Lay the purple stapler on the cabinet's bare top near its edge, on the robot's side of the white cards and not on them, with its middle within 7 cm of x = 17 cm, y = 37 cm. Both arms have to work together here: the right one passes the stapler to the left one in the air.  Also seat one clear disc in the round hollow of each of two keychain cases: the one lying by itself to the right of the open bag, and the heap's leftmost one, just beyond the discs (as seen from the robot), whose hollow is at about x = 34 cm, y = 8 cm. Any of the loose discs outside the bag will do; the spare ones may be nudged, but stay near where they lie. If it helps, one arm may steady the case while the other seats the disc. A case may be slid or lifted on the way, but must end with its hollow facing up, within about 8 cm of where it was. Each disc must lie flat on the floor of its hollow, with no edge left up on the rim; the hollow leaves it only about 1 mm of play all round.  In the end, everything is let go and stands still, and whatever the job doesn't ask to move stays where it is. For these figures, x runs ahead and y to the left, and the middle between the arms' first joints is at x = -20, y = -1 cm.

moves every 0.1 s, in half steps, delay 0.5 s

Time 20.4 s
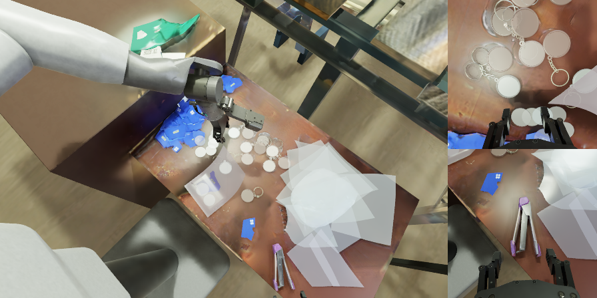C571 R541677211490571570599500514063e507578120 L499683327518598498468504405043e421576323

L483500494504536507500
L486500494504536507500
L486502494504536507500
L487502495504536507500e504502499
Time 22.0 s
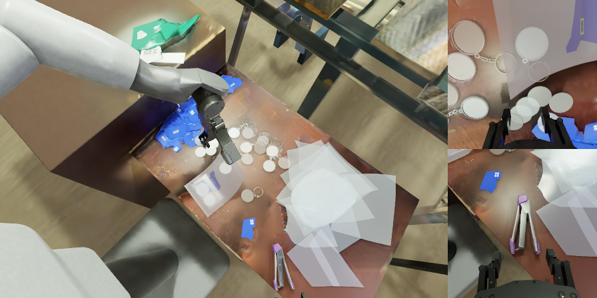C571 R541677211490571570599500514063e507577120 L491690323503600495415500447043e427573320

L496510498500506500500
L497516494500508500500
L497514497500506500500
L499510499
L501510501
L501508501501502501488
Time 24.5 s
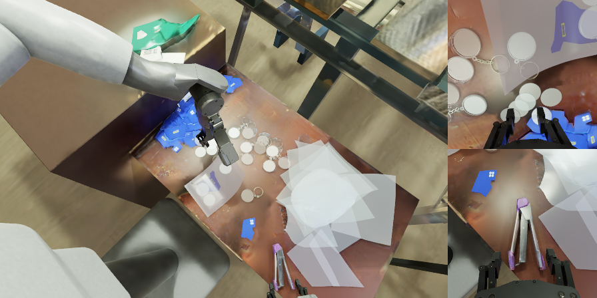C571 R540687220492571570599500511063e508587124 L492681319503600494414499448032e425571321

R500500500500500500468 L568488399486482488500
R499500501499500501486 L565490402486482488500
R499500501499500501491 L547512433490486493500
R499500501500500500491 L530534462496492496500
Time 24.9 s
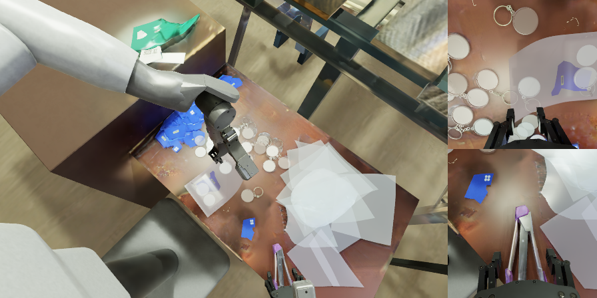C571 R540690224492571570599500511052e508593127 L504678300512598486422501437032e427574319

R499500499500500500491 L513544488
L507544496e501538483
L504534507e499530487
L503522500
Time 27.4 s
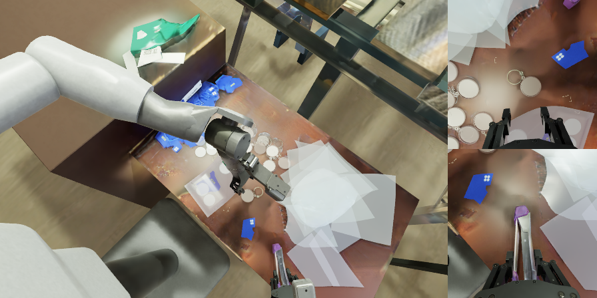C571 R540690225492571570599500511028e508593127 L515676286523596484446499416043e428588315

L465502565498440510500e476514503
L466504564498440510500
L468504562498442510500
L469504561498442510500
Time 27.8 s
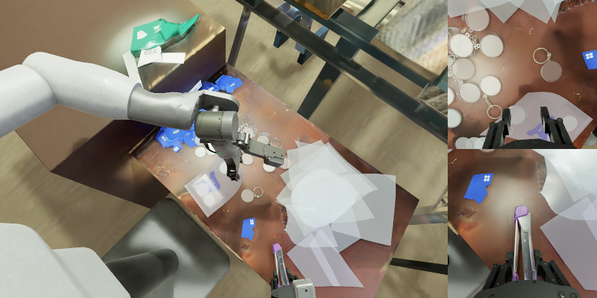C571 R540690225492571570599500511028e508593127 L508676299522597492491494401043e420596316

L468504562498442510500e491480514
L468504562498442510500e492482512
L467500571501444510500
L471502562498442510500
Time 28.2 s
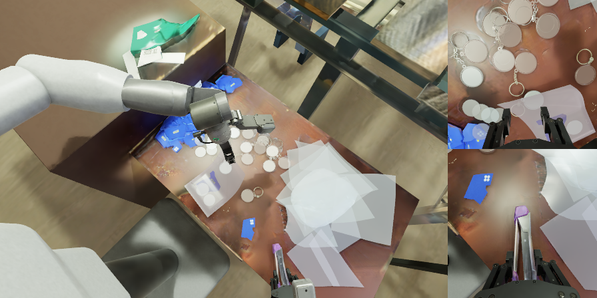C571 R540690225492571570599500511028e508593127 L502675311517599499534493406043e416597317

L472504558498442510500
L481518539498462504500
L489530521499482501500
L493544507499492501500
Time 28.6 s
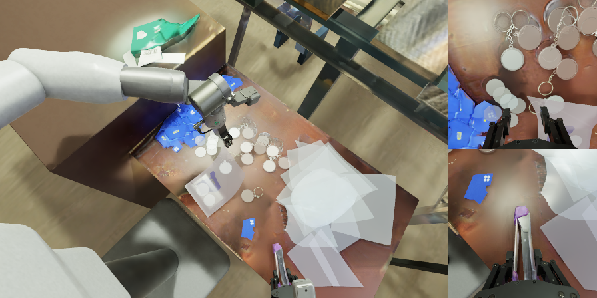C571 R540690225492571570599500511028e508593127 L496676323509600504570496429043e414595319

L497550500e509530478
L497548494e509532478
L499542490
L499528496
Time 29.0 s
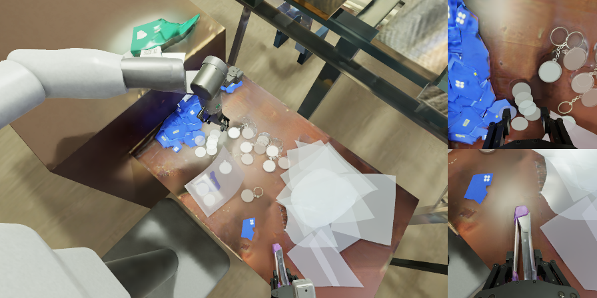C571 R540690225492571570599500511028e508593127 L492679332504600505588499452043e414596318

L499520496
L499514496
L499508496
L497504497
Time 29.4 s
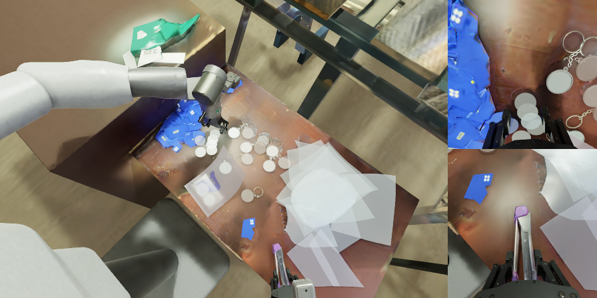C571 R540690225492571570599500511028e508593127 L492687333504600505588499453043e416600315

L499504496
L497504497
hold
hold
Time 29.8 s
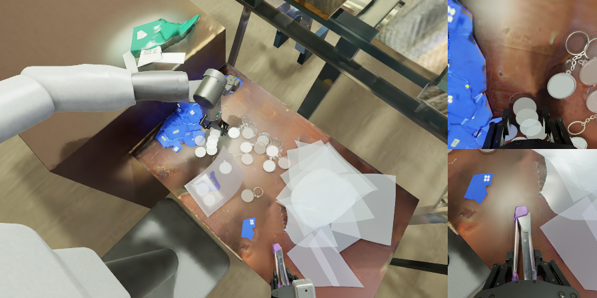C571 R540690225492571570599500511028e508593127 L492689333504600505588499453043e417601314

hold
hold
L500506500
L500512500
L499516501
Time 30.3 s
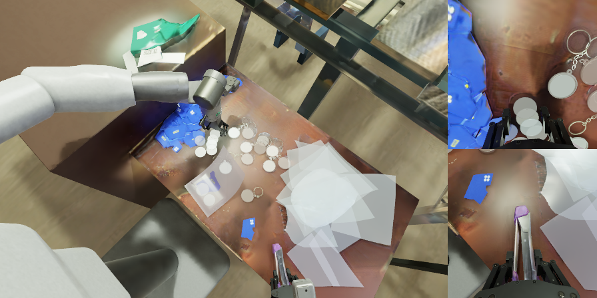C571 R540690225492571570599500511028e508593127 L492690332503600504588499453043e417601314

L499514501
L499512501
L500512500
L501506499499500501488e505512490
L500502500499500501488e503510492
L500502497500500500492
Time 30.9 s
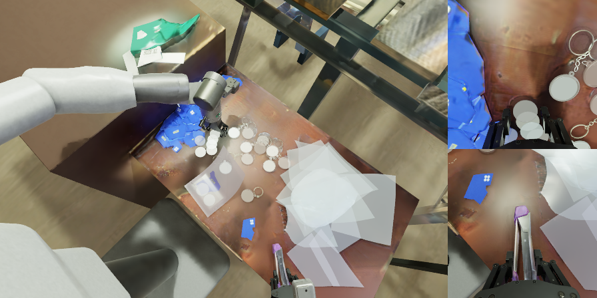C571 R540690225492571570599500511028e508593127 L492692333504600504588499453043e417602313

L500500500
hold
hold
hold
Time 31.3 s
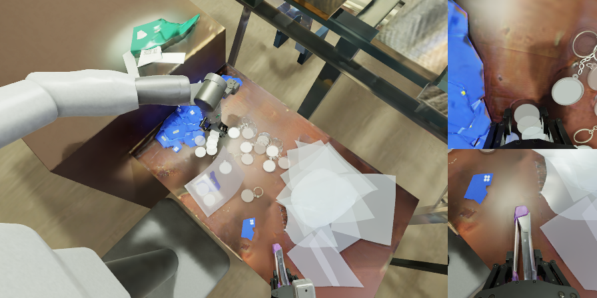C571 R540690225492571570599500511028e508593127 L492694333503600504588499453033e418603312

hold
hold
hold
L500480500
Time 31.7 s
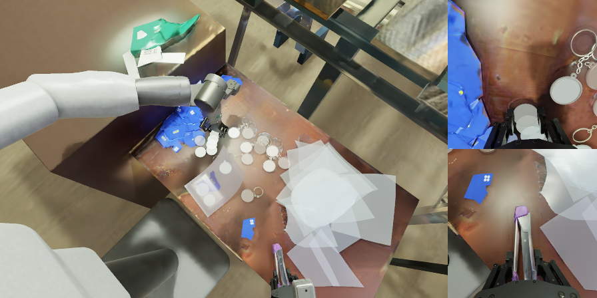C571 R540690225492571570599500511028e508593127 L492694333503600504588499452033e417603312

L500460500
L507440499
L510430496
L518444481499520493500
L524462470500540489500
L524480459502550487500
L526488452502554487500
L526492449502554490500
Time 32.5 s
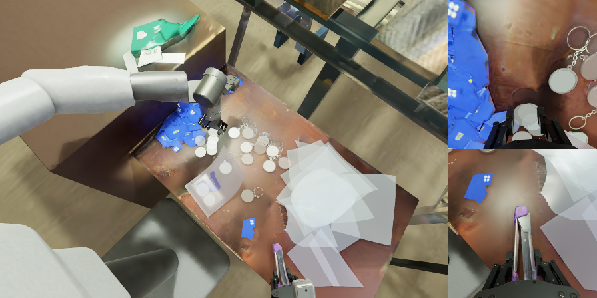C571 R540690225492571570599500511028e508593127 L491684332502600504588500453033e415601314

L526494449502552490500
L526492449500552489500
L526492446499554490500e508474512
L526494446500554489500e514466515
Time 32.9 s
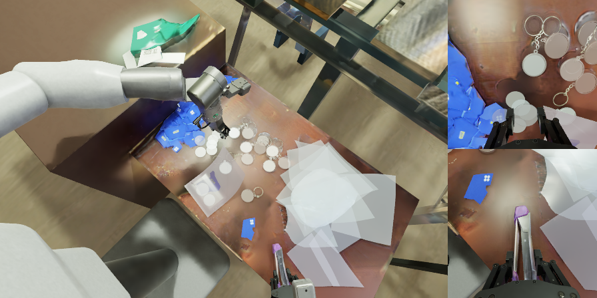C571 R540690225492571570599500511028e508593127 L495679325510599503571495430033e413600316

L523492454503554489500
L519494450502552490500
L523492449500552492500
L526492446502554490500e538438511
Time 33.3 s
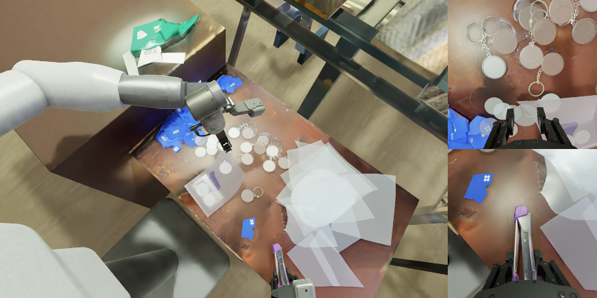C571 R540690225492571570599500511028e508593127 L501679313519598496534490406033e413599317

L526490449503554489500e541432509
L522492456505554490500
L522494453503554492500
L523494454503554492500
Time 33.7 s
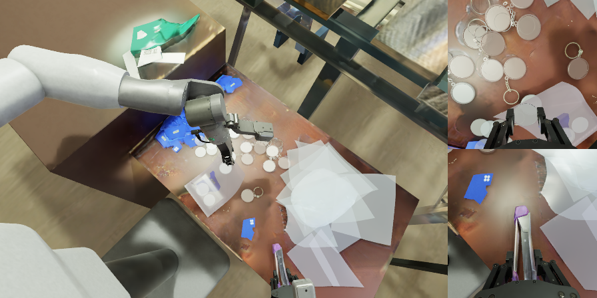C571 R540690225492571570599500511028e508593127 L505678305524597490500490401033e415593319

L523494454503552489500
L523498457503552489500
L520502457502552490500
L517518468503536494500
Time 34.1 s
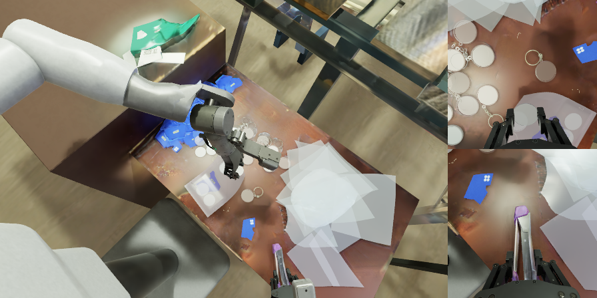C571 R540690225492571570599500511028e508593127 L511677292526594479456492410033e424582320

L512534481503518497500
L503546489500508500500e509538483
L497550494e502544485
L497538494
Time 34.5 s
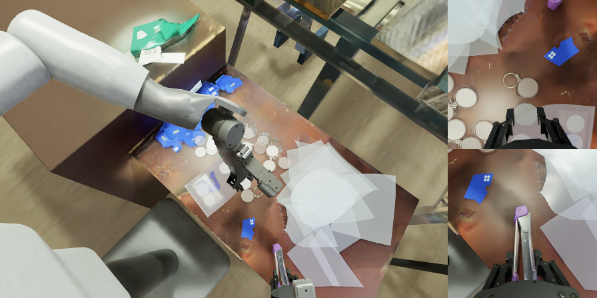C571 R540690225492571570599500511028e508593127 L516676283525593471428498430033e430578317

L499524493
L500510497
L500504497
hold
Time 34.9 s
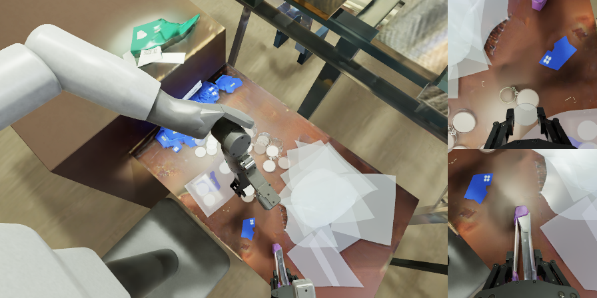C571 R540690225492571570599500511028e508593127 L518683281523593470420501440033e434581313

hold
hold
L503510489
L506518483
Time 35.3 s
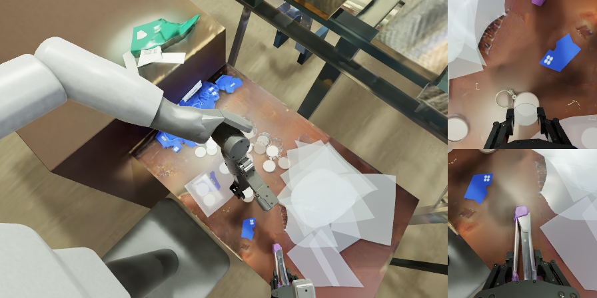C571 R540690225492571570599500511028e508593127 L518687280523592469420500440033e435585311

L506520483
L505514490
L502510496
L500508500
L498506504
L495502507e488512505
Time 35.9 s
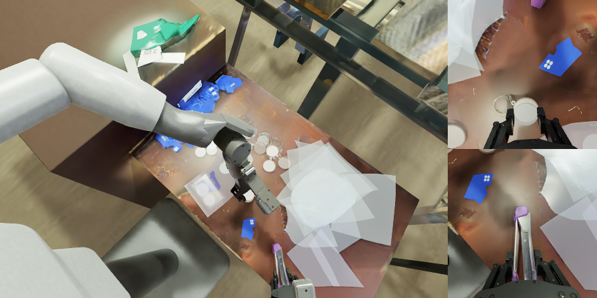C571 R540690225492571570599500511028e508593127 L519690278523592469420500440033e436586309

L494500508e487512507
L494500505
L494500505
L493500507
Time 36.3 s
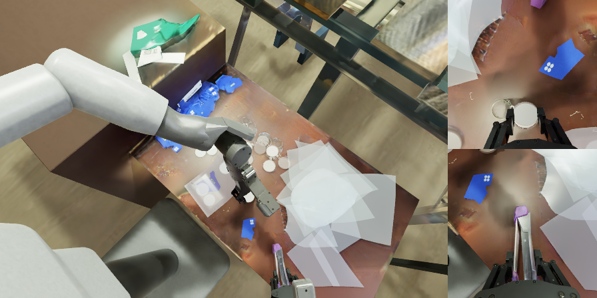C571 R540690225492571570599500511028e508593127 L519692277523592469420500440033e436588309

L494500505
L498500504
L498500504
hold
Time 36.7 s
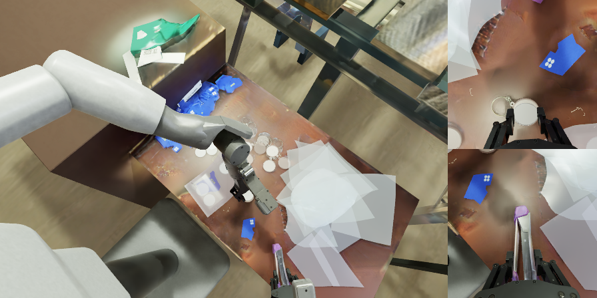C571 R540690225492571570599500511028e508593127 L518692279523592469420500440033e435589309

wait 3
L500500503500500500511
L500500503500500500511
L501500501500500500508
hold
hold
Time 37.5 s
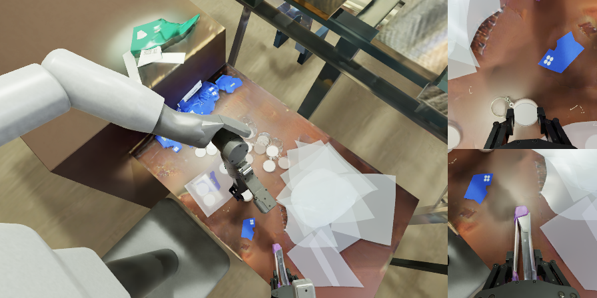C571 R540690225492571570599500511028e508593127 L517692279523592469420500440033e434589310

hold
hold
hold
hold
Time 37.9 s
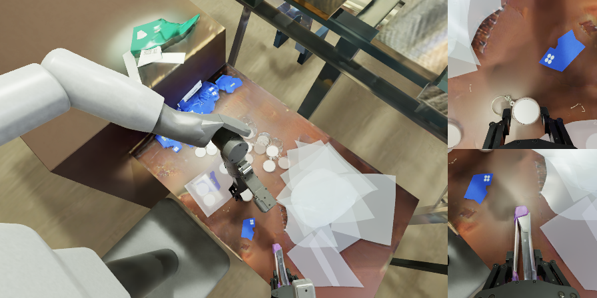C571 R540690225492571570599500511028e508593127 L517692280523592469420500440043e434588310

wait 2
R500470500 L500466500
R500442500 L500434497
R495426510 L503414503
R488428514 L497414506
R470430533501484501490 L477414513493496490517
R457432551500472500490 L461412520485494484517e403482560
R450430570501468499490 L441414530480492481510e374490561
R443428580504466499490 L434412528475492479500
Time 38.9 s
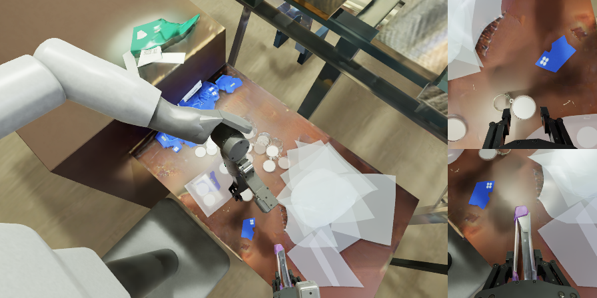C571 R540683225493571570599500510028e510588125 L517684279522592469420499440043e432585313

R440428582504464499490 L428416531477490481500
R443426585503464497490 L429414532478490479500
R444422590504466499490 L428412531480492478500
R442420591507466499490 L426412532478492479500
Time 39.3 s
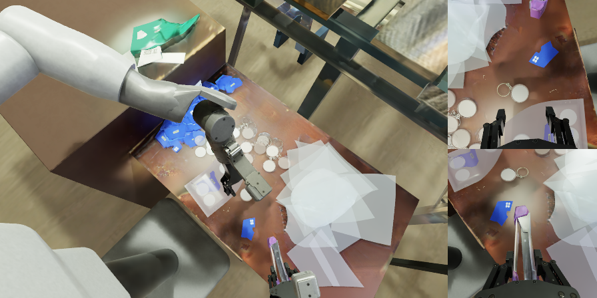C571 R532668233481572567597501525028e515581126 L509665282532587461422501438059e415578323

R442422591507466499490 L428412534478492479500e369492482
R443424588506466497490 L429414535478490479500e375492471
R444430584506470497490 L435426530480490481500
R444436578504472499490 L444438527484492485500
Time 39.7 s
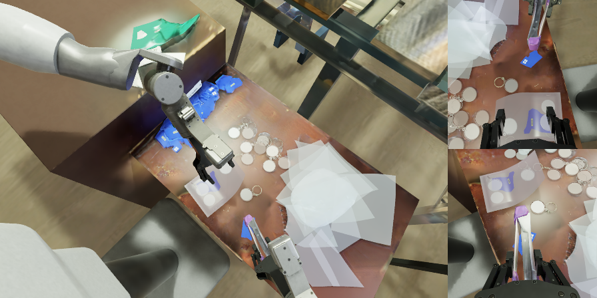C571 R519655248465572560587502549028e521587135 L494648288546573450426501433059e388575329

R443448571503484500490 L461456520488494490500
R446454569e523502569 L474470513493496493500
R450466552e519494553 L486486505
R457472542 L494496503
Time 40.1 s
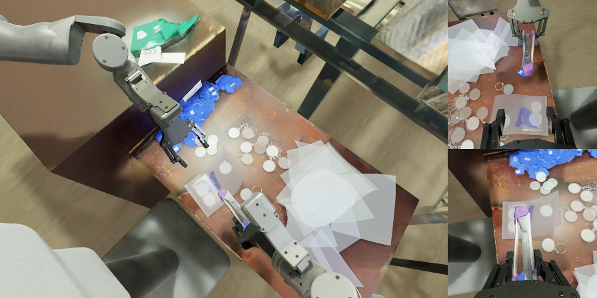C571 R507642264452571551573501568028e527597151 L480630294559557442429501429059e365572325

R466480531
R476484522
R488492511
R496496504e507490502
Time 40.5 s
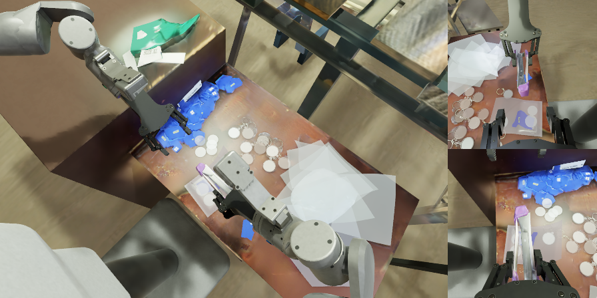C571 R496634276449571548569501572028e530601165 L474624297563550441431500427059e356570321

R500498503e507490499
hold
hold
hold
